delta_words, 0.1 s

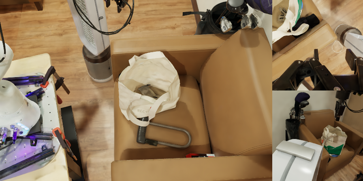R -100 783 791, -3 100 -1, -84 -2 54, 52. Camera 1112, -1 89 46, 100 1 0

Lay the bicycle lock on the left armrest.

R right 17 down 11 near 38 tipnear 1 ccw 2 tipright 1 open 1
